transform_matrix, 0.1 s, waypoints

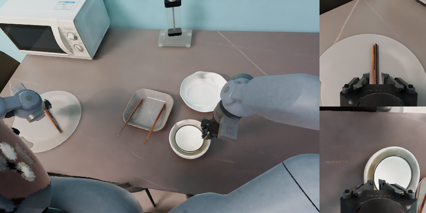R 360 -266 92, 6 26 -96, 17 95 26, 11. L 493 445 55, 40 40 -82, 71 -71 0, 27. Camera 9 -211 858, 53 13 -84, 7 -99 -11
right matrix: -0.984 0.171 0.057 0.360 0.180 0.950 0.257 -0.266 -0.010 0.263 -0.965 0.092; gripper: 0.011
left matrix: 0.583 0.706 0.402 0.493 0.579 -0.708 0.404 0.445 0.570 -0.002 -0.822 0.055; gripper: 0.027

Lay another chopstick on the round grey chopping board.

right matrix: -0.984 0.171 0.054 0.358 0.179 0.952 0.250 -0.266 -0.008 0.256 -0.967 0.105
left matrix: 0.581 0.706 0.405 0.493 0.579 -0.708 0.403 0.446 0.572 0.000 -0.821 0.055; gripper: 0.028
